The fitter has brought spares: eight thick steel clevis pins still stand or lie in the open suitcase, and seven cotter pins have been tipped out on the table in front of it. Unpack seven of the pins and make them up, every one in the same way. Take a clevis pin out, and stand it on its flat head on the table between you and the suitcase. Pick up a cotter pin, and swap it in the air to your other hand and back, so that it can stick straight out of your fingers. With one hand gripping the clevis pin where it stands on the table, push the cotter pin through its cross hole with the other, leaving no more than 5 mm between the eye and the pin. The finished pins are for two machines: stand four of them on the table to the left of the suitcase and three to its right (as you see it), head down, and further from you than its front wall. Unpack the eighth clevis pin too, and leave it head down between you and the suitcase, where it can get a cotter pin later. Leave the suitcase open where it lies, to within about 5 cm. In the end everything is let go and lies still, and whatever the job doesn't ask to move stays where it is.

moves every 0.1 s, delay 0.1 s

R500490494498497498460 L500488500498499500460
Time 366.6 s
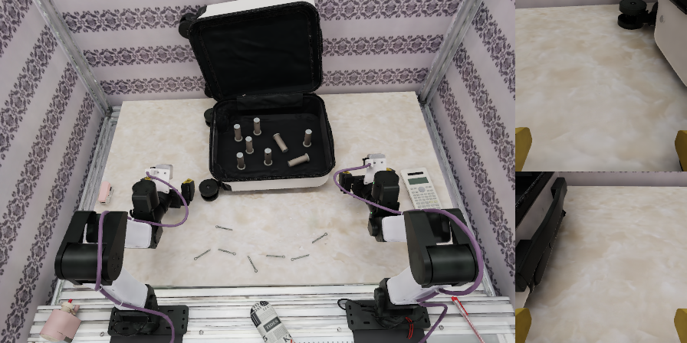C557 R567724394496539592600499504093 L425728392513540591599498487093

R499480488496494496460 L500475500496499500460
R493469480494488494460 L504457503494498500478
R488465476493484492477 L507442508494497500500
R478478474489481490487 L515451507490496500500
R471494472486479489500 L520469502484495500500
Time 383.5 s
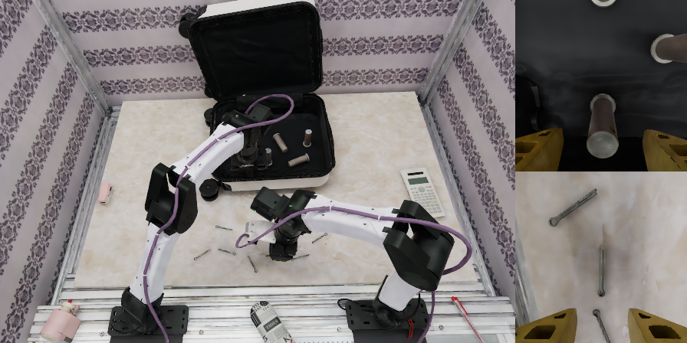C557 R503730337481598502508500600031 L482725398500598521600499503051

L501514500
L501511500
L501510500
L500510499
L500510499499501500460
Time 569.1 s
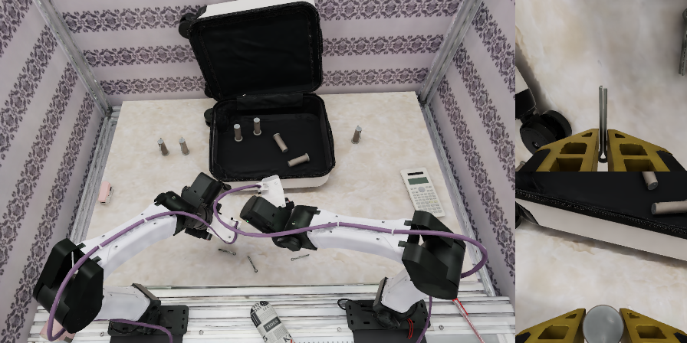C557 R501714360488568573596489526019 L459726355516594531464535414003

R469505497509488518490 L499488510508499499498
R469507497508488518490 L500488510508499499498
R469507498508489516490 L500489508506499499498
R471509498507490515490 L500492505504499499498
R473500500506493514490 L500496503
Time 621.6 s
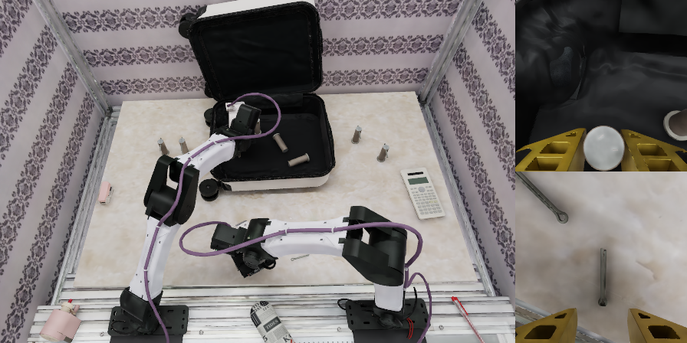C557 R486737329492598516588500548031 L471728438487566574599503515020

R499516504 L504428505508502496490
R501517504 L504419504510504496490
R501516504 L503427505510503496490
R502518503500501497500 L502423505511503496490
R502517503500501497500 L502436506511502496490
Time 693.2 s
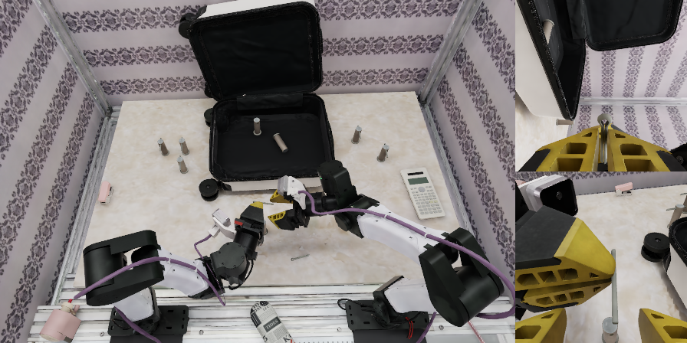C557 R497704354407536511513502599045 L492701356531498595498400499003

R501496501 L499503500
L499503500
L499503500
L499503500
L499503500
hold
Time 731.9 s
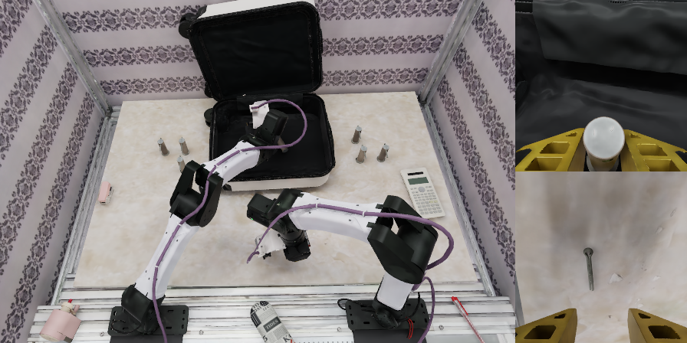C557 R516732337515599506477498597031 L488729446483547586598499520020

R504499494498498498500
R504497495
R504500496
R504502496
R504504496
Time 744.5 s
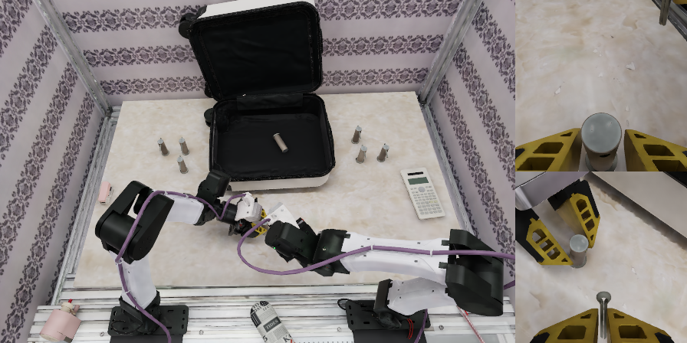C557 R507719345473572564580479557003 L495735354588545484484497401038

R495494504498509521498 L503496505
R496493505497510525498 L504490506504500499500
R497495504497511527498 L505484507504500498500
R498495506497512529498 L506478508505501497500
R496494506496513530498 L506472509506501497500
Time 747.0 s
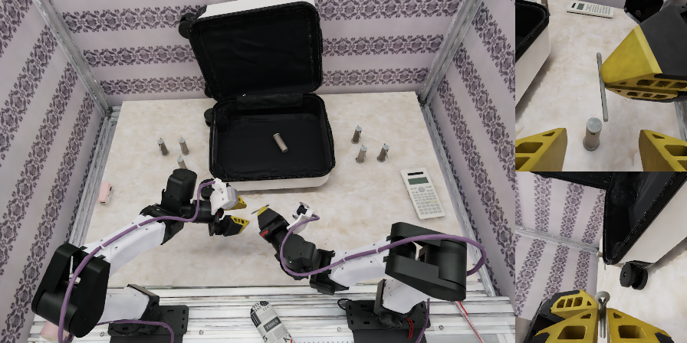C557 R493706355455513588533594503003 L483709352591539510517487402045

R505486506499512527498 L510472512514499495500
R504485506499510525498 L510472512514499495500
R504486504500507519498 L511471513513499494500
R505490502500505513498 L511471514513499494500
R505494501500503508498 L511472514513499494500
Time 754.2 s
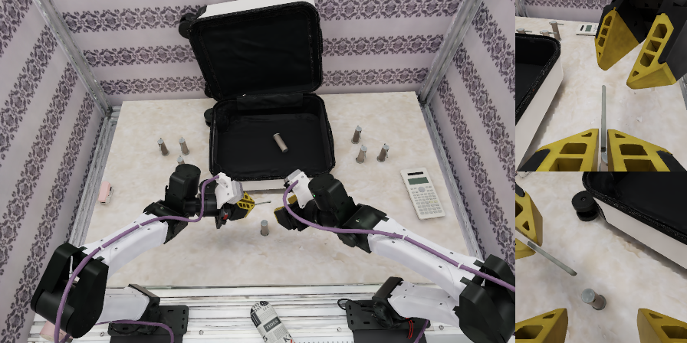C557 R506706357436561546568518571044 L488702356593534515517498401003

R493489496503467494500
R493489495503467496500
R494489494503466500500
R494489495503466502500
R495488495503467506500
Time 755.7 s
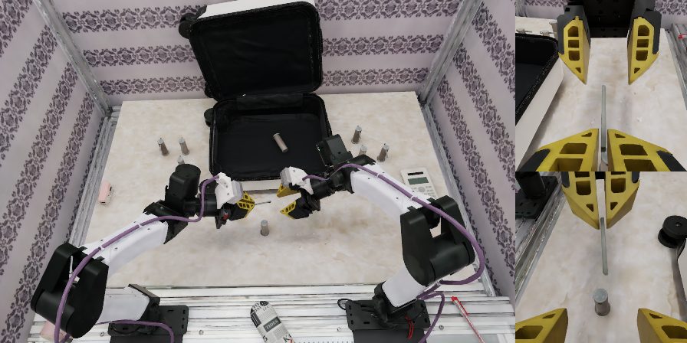C557 R503706358414549487487502599044 L488702356593534515517498401003

R485483500500496509500
R487485498499497508500
R488487498498497506500
R488489498497498506500
R488490497496498505500
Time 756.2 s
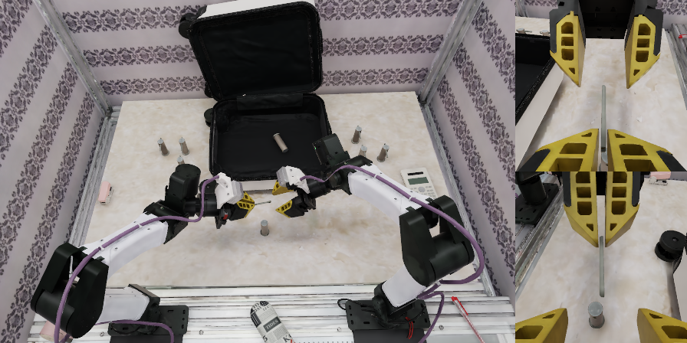C557 R500704358412546487484498599044 L488702356593534515517498401003

R488490497496498505500
R491492497496499505500
R493492498496499504500
R496494498496499504500
R497495497496498503500
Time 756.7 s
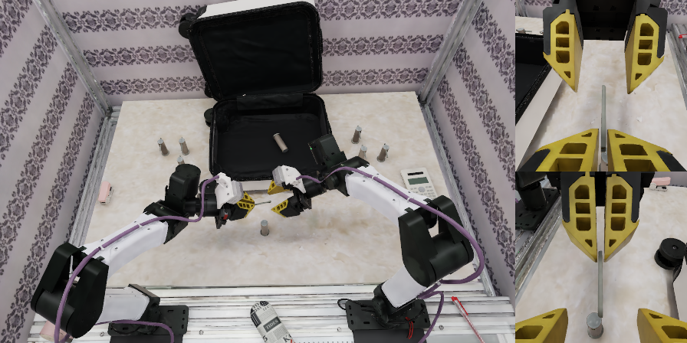C557 R498703358411544487484497599044 L488702356593534515517498401003

R497495497496498503500
R497495497496498503500
R497495497496498503500
R497495498497499503500
R498495499498499502500
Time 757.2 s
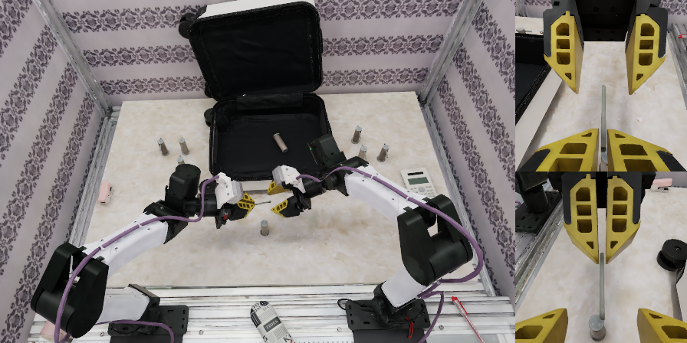C557 R497703358411543485483499599044 L488702356593534515517498401003

R499495500
R499496500
R499497501
R500498501
hold
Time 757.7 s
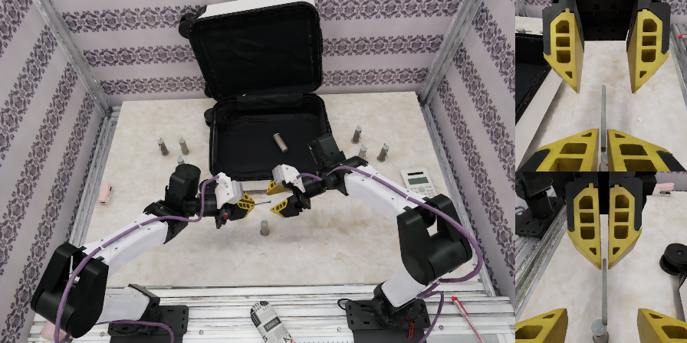C557 R497702357410541484483500598044 L488702356593534515517498401003

hold
hold
hold
R501502500500500500478
R501503500500501500478
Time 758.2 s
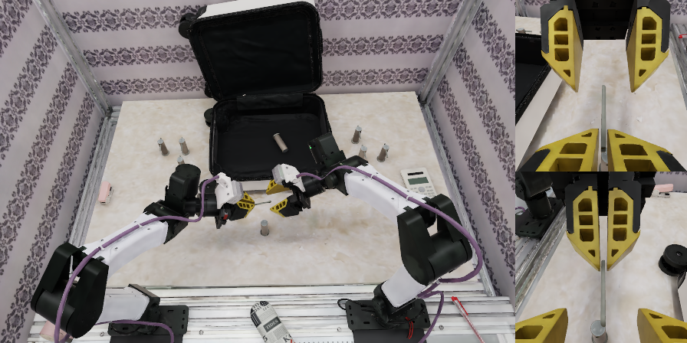C557 R497702357410541484483500598039 L488702356593534515517498401003

R501504501500501500488
R502505501
R502505501
R502505501
R502505501
R502505501
R502505500
R501505500
R501504499
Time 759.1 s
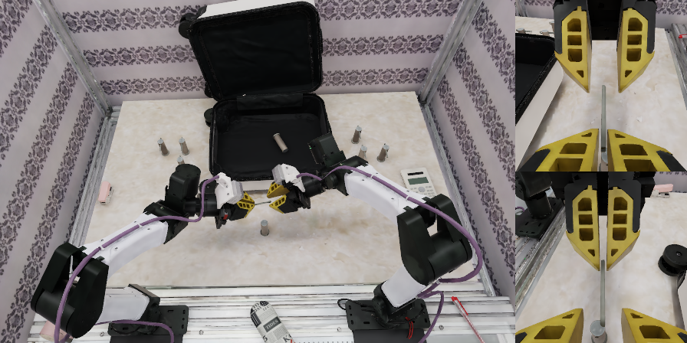C557 R497702357410541484483500598023 L488702356593534515517498401003

R501502500
hold
hold
hold
hold
R500500500500500499477
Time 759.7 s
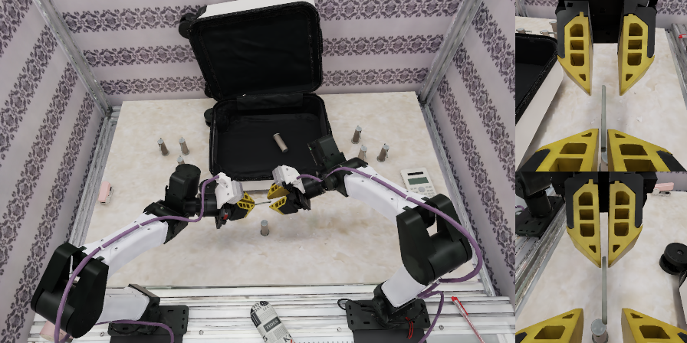C557 R497703357410541484483500599023 L488702356593534515517498401003

R500500500500500499477
R500500500500500499494
hold
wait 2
L500500500500500500528
L500500500500500500528
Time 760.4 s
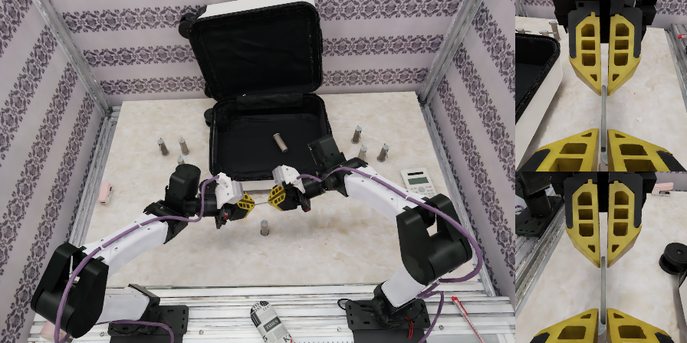C557 R497703357410541484483500599003 L488702356593534515517498401007

L500500500500500500519
hold
hold
R500499502
R500499502 L494503500499501500500
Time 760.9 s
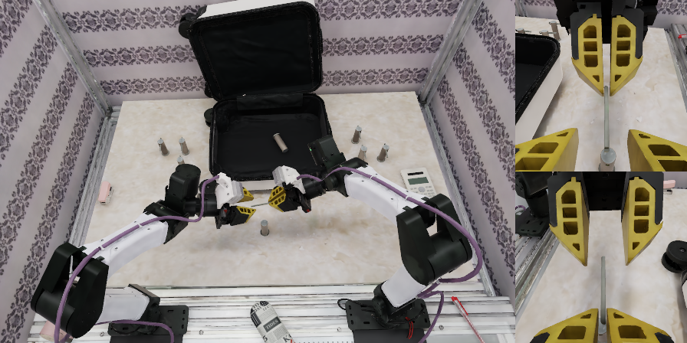C557 R497703357410541484483502599003 L488702356593534515517498401030

R499498502 L488506500499502501500
R506501502502502502498 L485514498499505503521
R513503502502505503498 L483523496498507505521
R521511501501508505498 L489530493497509505510
R526515499502511507498 L495531491497510504500
R523517498503512509498 L499527491498510503500
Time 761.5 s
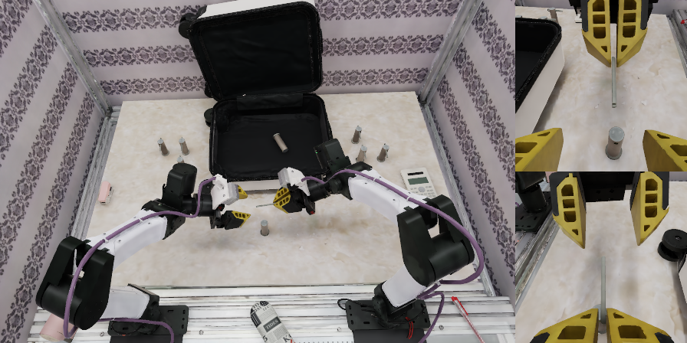C557 R502708358410542489489503599003 L484709357592538513514499401051

R518517499505512511498 L499523491498509502500
R512516501506511511498 L499518492499507502500
R509513503507510511498 L500515493498506501500
R504500505508507510498 L499509493498505500500
R503499506508506509498 L500508493498505500500
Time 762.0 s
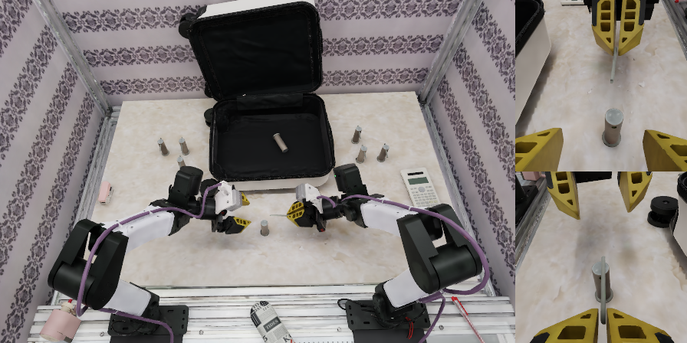C557 R509720356407537503505505600003 L484717357590542507508499400051

R504502505507506508498 L500506493498505499500
R504504501504504506498 L500505493498504499500
R505506500503504505498 L501506493498504499500
R504504501504504505498 L501506493498505499500
R504504499503504504498 L500505494498504499500
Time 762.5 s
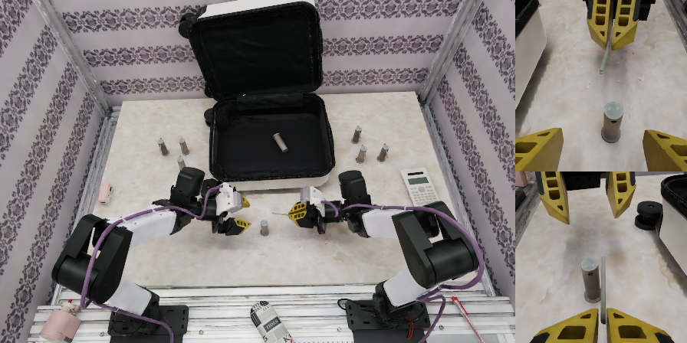C557 R510722357406531510511501599003 L484720356590544505506499400051

R504505498502503504498 L500505494498504499500
R505503500503504504498 L501504494499504499500
R505503499502503503498 L501504494498504499500
R505504498502503503498 L501502495499504498500
R504503498503503503498 L501499495499504498500
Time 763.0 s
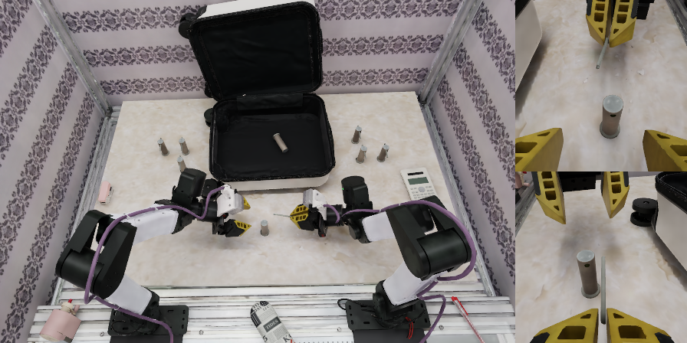C557 R511725358405529513514501599003 L484723356589545504505498400051

R505506497502504503498 L501498495499503498500
R505506497502504503498 L501498495499503498500
R505502499502504502498 L500499494498503498500
R504499500503503502498 L500499494498503498500
R503498500503503502498 L500500495498502499500
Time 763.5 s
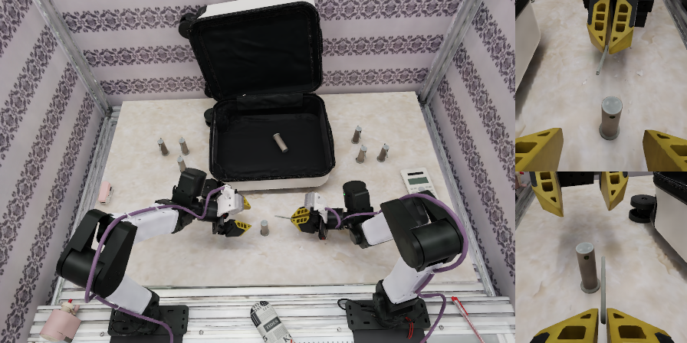C557 R512728357405527515516502599003 L484722356590544502503499400051

R503499499502502501498 L500501496
R503500498 L499502498
R504500498 L499502499
R503500498 L499502499
R502499499
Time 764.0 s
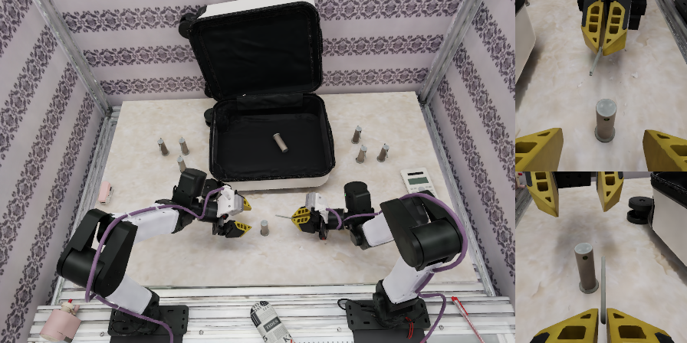C557 R513728357405526516517501599003 L485722355590543500501498400051

R500497500
R500497501
R500498501
hold
hold
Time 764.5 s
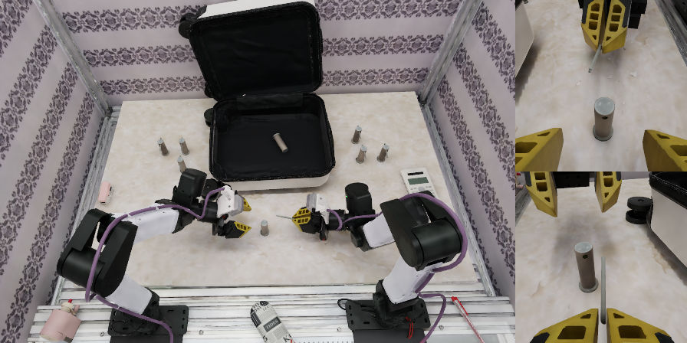C557 R513727357405526517518500598003 L485722355590543500501497400051

R499500499 L505506500
R499501498501499500498 L510512499
R498502497501498499498 L513517500
R498504496 L515518501
R497505495500497498498 L512517502502497500500
R497506495500497498498 L510516502502496500500
R496507495499497497498 L507514501502496500500
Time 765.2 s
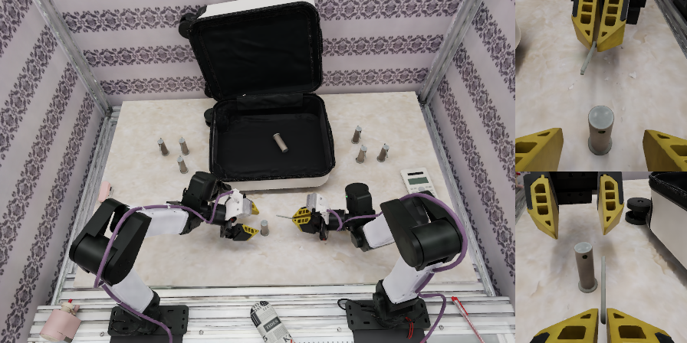C557 R513727357405526517518499598003 L490727354590543497499496400051

R496507494499496497498 L506512501501496500500
R495508494498496497498 L505511501501496500500
R493507494499496498498 L505511501501497501500
R492505495499496498498 L504512500500497501500
R492505496499496498498 L504512500500497501500
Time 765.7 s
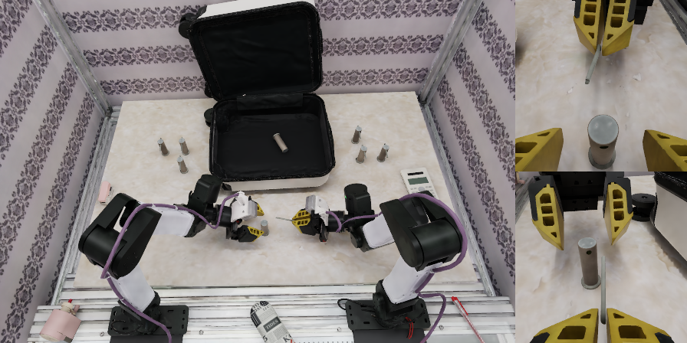C557 R513729356405527516516499599003 L493730354590542498499497400051

R493505497499497498498 L502509501501496501500
R492505498499498498498 L501506501501496501500
R492504499 L499505501501496500500
R493504499 L498505501501497501500
R494503500 L498506500500497501500
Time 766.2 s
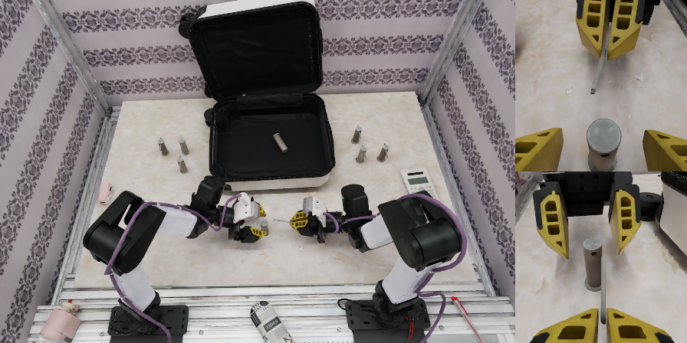C557 R511729355405528515515499599003 L495731355591542498499498400051

R493503500 L497507499500497501500
R493503500 L498506499500498501460
R494503500 L499504499500498501460
R495502500 L500501500500499500469
R495502500 L500500500500500500481
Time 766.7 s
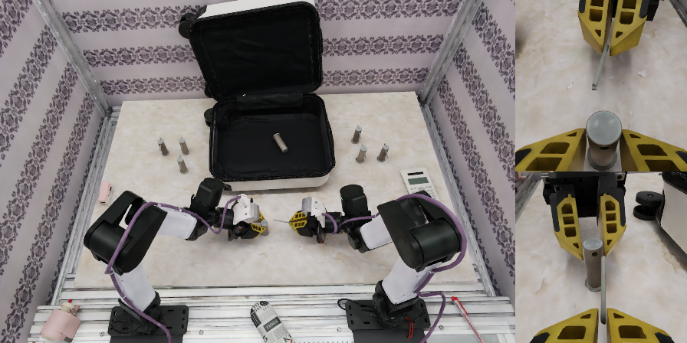C557 R511729355405529515515499599003 L494733355590543500502498400020

R495502500 L500500500500500500481
R496502501 L500500500500500500481
R497501502 L500503500500500501490
R498500502 L500506500500500503490
L500507500
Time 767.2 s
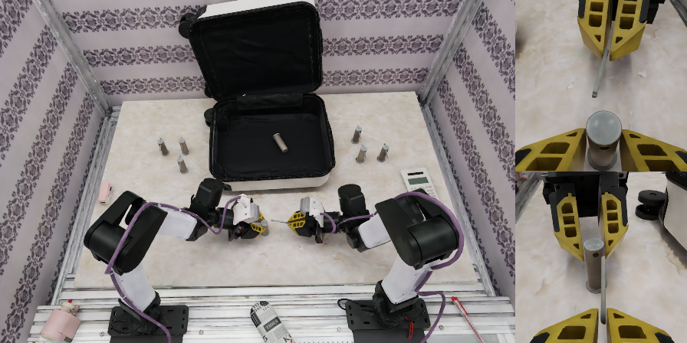C557 R510730355405529514514499599003 L494733355590543501502498400020

L500507500
L499506500
L499506500
L499506500
L499507500
L499506500
L499506500
L499506500
R499501498 L499506500
R498503497 L499506500
R497503496 L499506500
R497501497 L499506500
R499499498 L499506500
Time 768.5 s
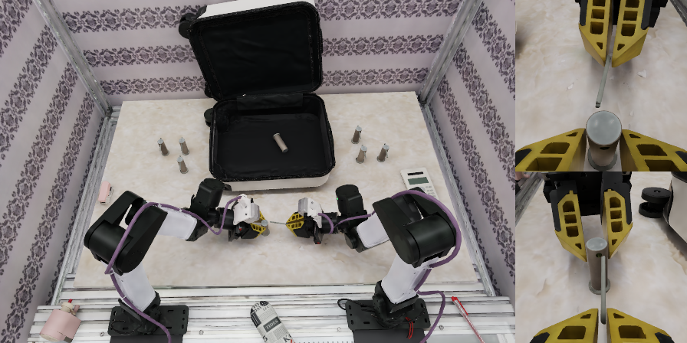C557 R509731354405530512513501599003 L494733355590543501502498400020

R500499498 L499506500
L499506500
R501500498 L499506500
R501500497 L499506500
R501501497 L499506500
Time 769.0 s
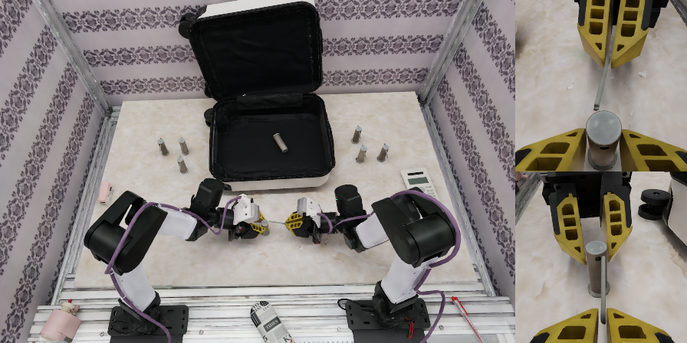C557 R508730355405530513514500599003 L494733355590543501502498400020

R501502496 L499506500
R501502497 L499506500
R501501498 L499506500
L499506500
L499506500
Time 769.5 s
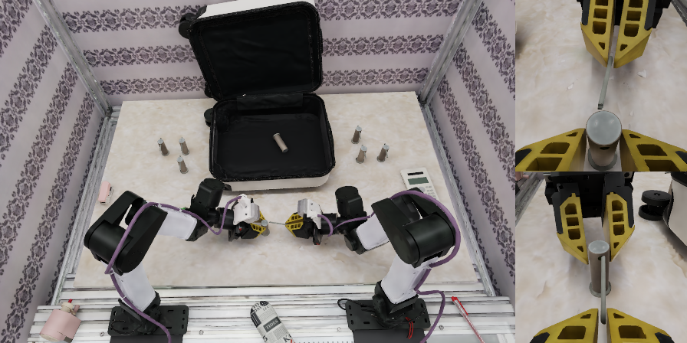C557 R508730354405529513514499599003 L494733355590543501502498400020

R499501499501499500498 L499506500
R496501500 L499506500
R494501500 L499506500
R494501501 L499506500
R494501502 L499506500
R494502502 L499506500
R494504501 L499506500
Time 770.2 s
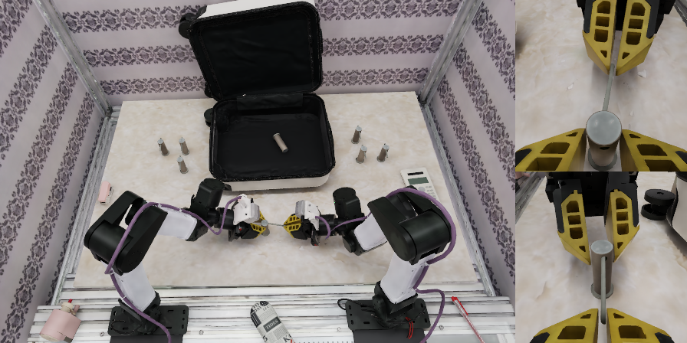C557 R507731354405529513513498599003 L494733355590543501502498400020

R495506500 L499506500
R496507499 L499506500
R498507498 L499506500
R499507496 L499506500
R500507494497501498498 L499506500
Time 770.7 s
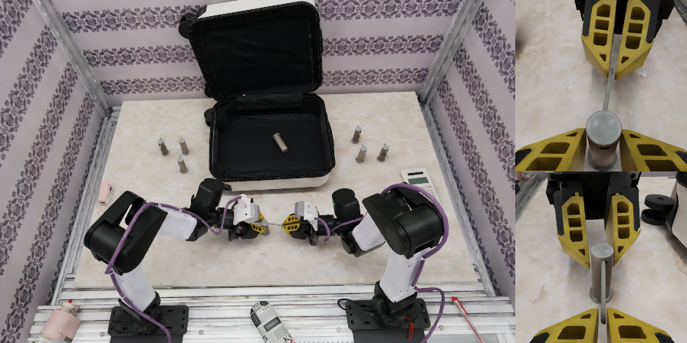C557 R506732354405527513513496599003 L494733355590543501502498400020

R500507492497500498498 L499506500
R500506490497500498498 L499506500
R499505490496499498498 L499506500
R499504490496499498498 L499506500
R499505490495498498498 L499506500
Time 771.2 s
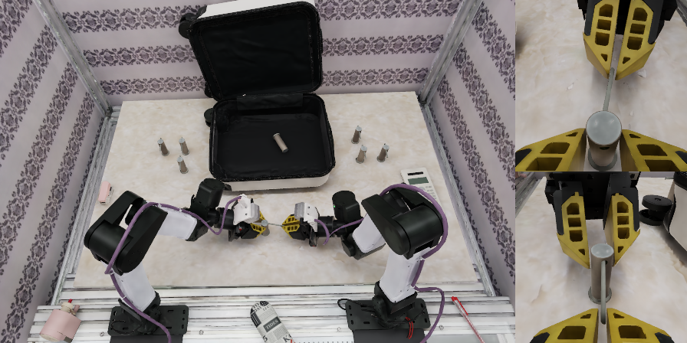C557 R506732354405527515514494599003 L494733355590543501502498400020

R499505490495498498498 L499506500
R499505490495498498498 L499506500
R499505490495498498498 L499506500
R500500500500500500498 L499506500
L499506500
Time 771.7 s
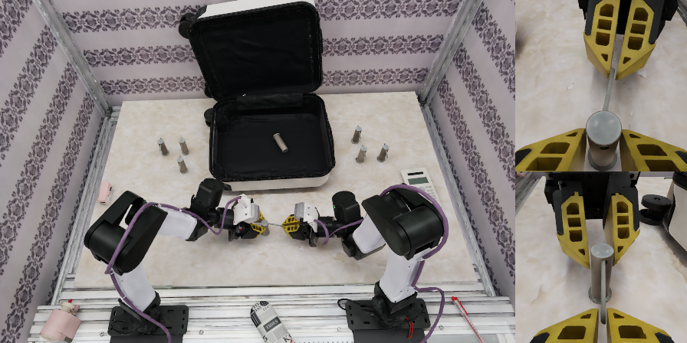C557 R506731354405527516515494599003 L494733355590543501502498400020

L499506500
L499506500
L499506500
L499506500
L499506500
L499506500
L499506500
L499506500
L499506500
L499506500
R500499503497494497498 L499506500
R500498506493489494498 L499506500
R500495508494487491498 L499506500
R500494508496488489498 L499506500
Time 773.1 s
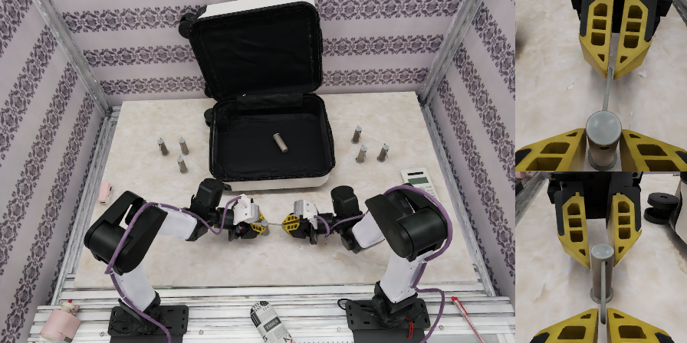C557 R505731354405530508508498600003 L494733355590543501502498400020

R501494507499492490498 L499506500
R503493508502493490498 L499506500
R503491508503493489498 L499506500
R500491507504495491498 L499506500
R498491506504498494498 L499506499
